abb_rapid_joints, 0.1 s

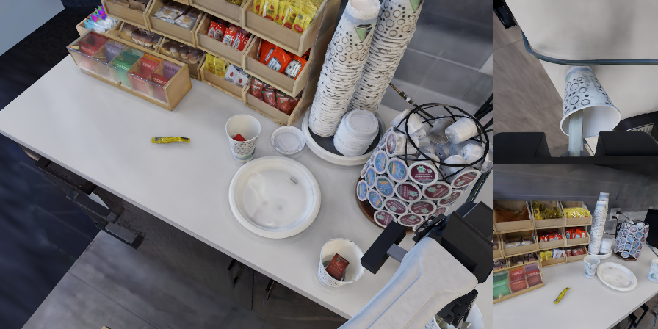R joints -22 126 124 -78 20 -99, 393 -264 162, 2 -38 -93, 96 -24 12, 11. Camera 150 -8 769, 46 28 -85, 51 -86 0
MoveAbsJ [-21.9,125.6,123.6,-78.2,19.9,-98.6], vmax, fine, tool0;
g_MoveTo 10.8;

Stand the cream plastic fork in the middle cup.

MoveAbsJ [-21.6,126.5,123.9,-77.3,19.9,-97.9], vmax, fine, tool0;
g_MoveTo 4.7;
